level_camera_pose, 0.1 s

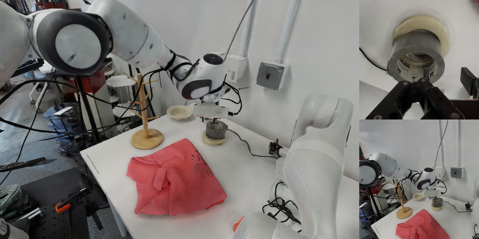R 139 476 748, 8 93 36, -98 1 21, 47. Camera 598, 0 53 84, 100 0 0
R535619437508593536402501521047

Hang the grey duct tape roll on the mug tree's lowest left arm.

R535619437508593536402500521048
